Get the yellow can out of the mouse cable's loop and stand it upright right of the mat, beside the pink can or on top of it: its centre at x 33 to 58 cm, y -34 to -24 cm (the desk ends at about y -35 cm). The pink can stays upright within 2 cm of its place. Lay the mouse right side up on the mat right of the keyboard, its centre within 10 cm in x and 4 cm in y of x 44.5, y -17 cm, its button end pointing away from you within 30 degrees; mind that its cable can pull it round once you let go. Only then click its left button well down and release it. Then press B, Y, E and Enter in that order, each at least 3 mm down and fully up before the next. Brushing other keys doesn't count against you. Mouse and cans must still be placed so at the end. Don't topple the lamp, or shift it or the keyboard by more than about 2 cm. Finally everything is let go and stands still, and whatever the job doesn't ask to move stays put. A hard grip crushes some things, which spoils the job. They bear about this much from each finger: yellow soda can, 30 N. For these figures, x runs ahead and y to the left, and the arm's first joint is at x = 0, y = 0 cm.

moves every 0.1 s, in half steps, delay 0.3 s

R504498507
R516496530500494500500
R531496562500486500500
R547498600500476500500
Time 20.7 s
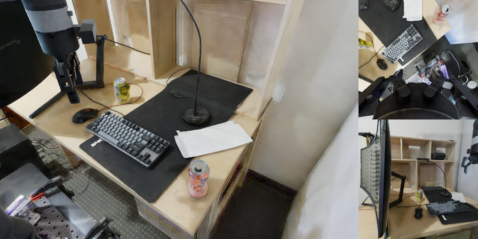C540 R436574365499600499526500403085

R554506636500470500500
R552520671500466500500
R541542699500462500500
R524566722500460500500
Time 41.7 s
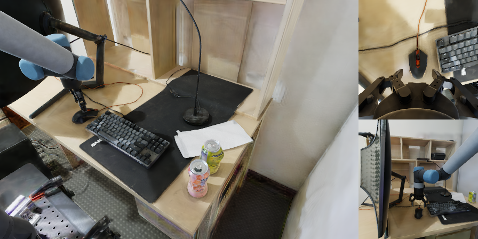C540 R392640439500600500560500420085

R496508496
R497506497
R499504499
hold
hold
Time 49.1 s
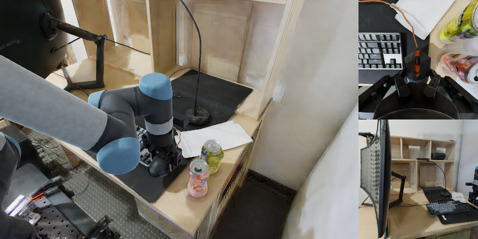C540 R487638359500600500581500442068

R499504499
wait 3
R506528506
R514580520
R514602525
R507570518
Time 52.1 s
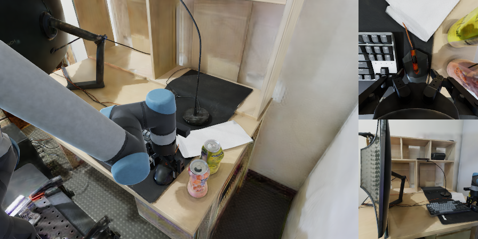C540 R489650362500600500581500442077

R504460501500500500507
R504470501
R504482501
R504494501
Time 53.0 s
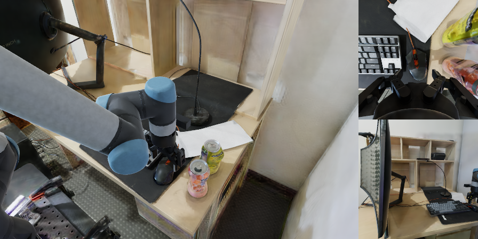C540 R489642362499600500581501442085

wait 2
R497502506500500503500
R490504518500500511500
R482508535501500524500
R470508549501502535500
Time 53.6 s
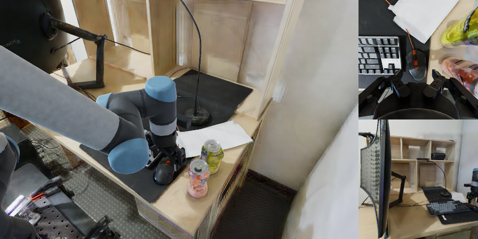C540 R489641362499600500581501442085

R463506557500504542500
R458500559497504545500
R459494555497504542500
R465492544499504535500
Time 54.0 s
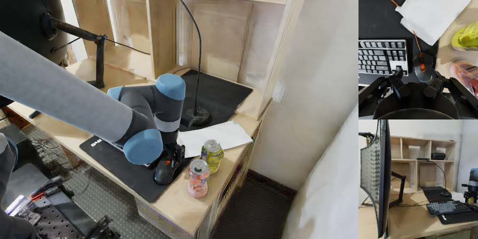C540 R485642370481598501579516441085

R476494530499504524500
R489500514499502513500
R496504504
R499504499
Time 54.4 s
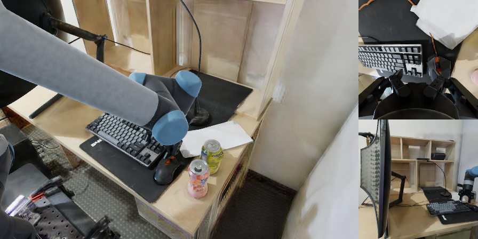C540 R479640378459591500572532439085

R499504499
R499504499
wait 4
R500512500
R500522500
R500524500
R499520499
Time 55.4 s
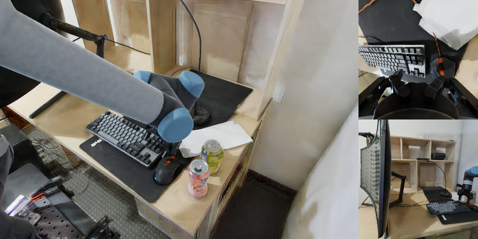C540 R478641379457591500571533438085

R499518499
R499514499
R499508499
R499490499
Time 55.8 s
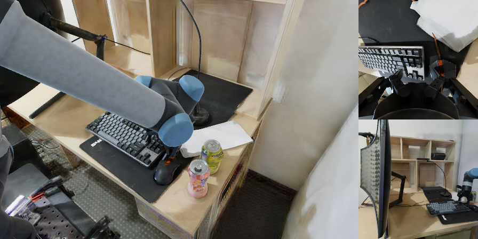C540 R478644379458591500571533438085

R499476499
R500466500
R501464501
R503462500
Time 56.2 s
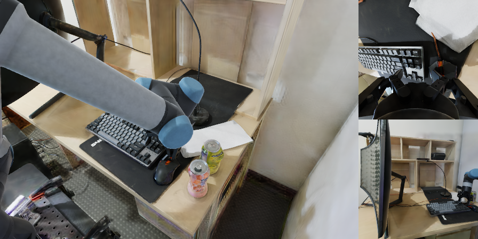C540 R478645378457590500571534438085

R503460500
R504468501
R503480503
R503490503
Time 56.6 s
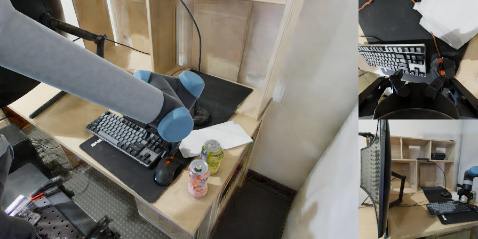C540 R478639378457590500571534438085

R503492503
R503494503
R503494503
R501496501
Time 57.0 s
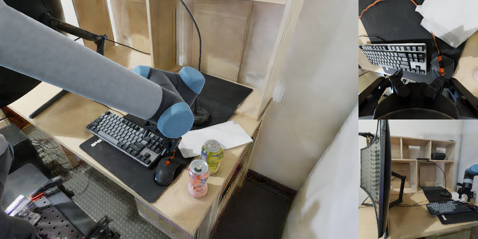C540 R478637378457590500571534438085

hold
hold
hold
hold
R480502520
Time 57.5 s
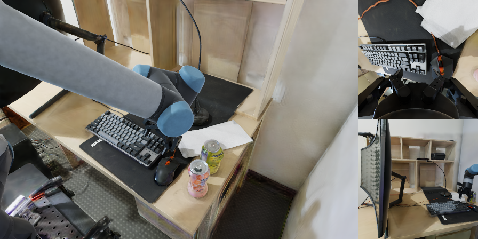C540 R478636378457590500571534438085

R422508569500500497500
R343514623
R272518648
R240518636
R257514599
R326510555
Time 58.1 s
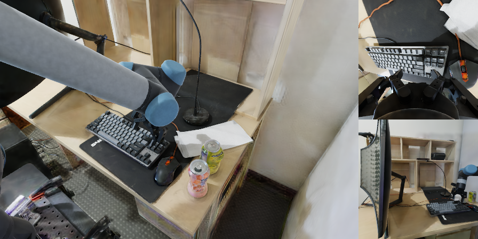C540 R456638396459591500572533438085

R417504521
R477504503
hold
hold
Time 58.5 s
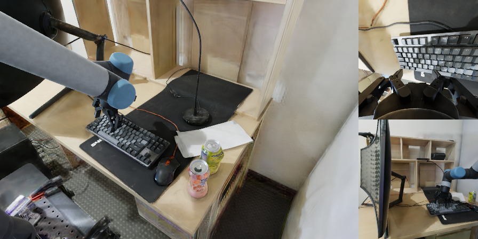C540 R423640409459591500572533439085

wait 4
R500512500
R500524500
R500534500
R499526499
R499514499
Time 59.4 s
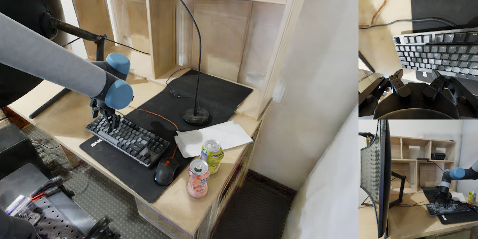C540 R422641409459591500572533438085

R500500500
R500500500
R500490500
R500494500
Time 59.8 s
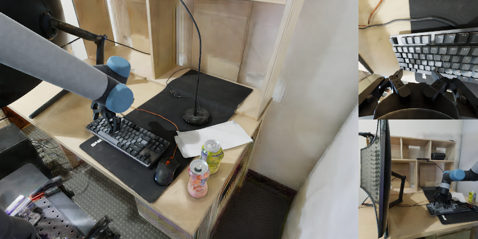C540 R422644409459591500572533438085

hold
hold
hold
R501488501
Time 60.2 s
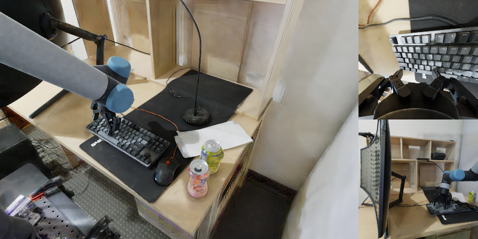C540 R422643409458591500572533438085

R501476501
R501476501
R508486511
R517494520
R524496527
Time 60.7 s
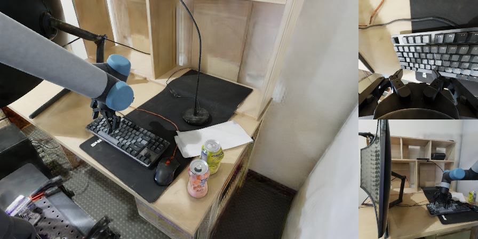C540 R422640409458591500572533438085

R523498525
R521498524
R521498524
R517498520
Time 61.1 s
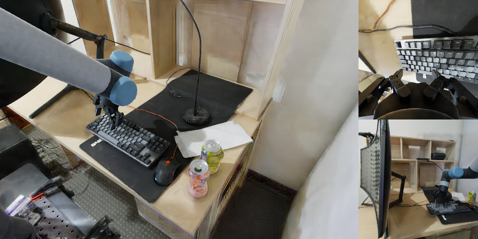C540 R425639413459591500572533438085

R510506513
R503510503
R500520500
R499524499
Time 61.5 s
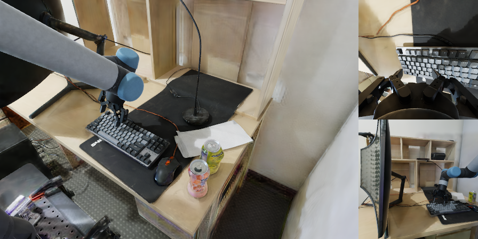C540 R428639416459591500572533438085

R497524500
R496518499
R497510497
R497508497
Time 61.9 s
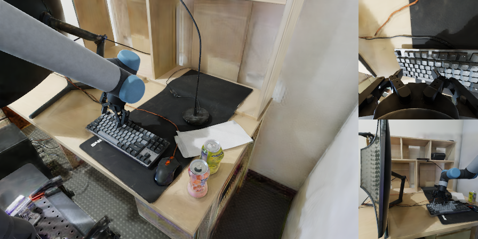C540 R429642417459591500572533439085

R497494497
R497482497
R497472497
R489482506
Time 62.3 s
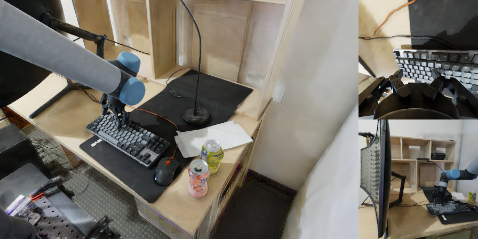C540 R429642417459591500572533439085

R480492514
R473500521
R472500523
R473500518
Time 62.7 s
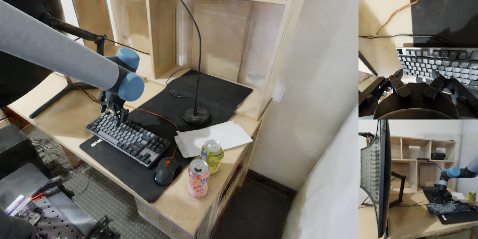C540 R427639417458591500572533438085

R473502518
R473502518
R473502521
R475502520
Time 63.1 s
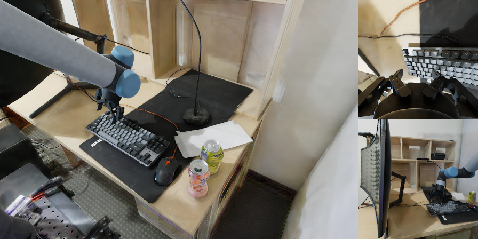C540 R423639421459591500572533438085

R477502517
R482502513
R490506507
R496510504
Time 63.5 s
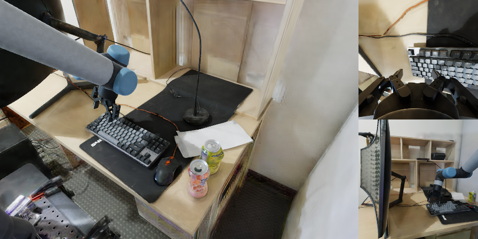C540 R419639423459591500572533438085

R499516501
R499520501
R497522500
R497518500
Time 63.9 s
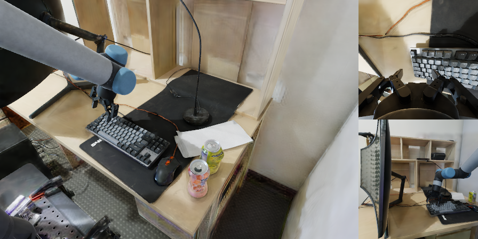C540 R417639425459591500572533439085

R496516499
R497512497
R497508497
R497492497
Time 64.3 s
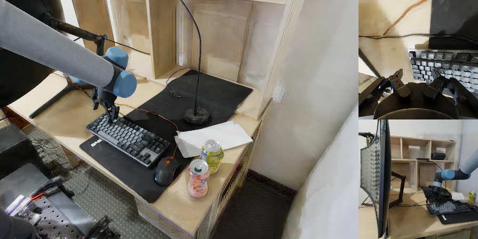C540 R417642425459591500572533439085

R496480499
R496470499
R497472500
R500482500
